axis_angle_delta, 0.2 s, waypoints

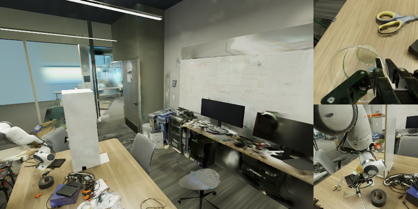R 470 80 86, -42 67 -61, 90 39 -19, 9. Camera 850 -1805 1152, 50 83 -24, 86 -51 0

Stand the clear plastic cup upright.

position: -1.8 1.5 1.4; rotation: -1.00 -0.07 -0.04 13.2; gripper: 0.9
